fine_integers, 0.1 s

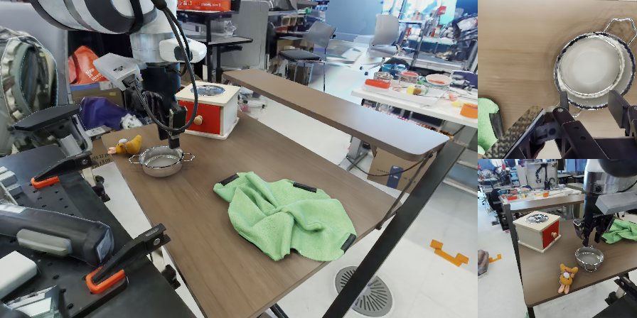R 505 109 75, 1 -1 -100, 5 100 -1, 47. Camera 263 -374 355, 58 62 -53, 74 -67 4
50527,10910,7451,803,31281,-135,4687

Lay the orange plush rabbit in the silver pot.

47900,14169,9583,3340,31252,88,4679
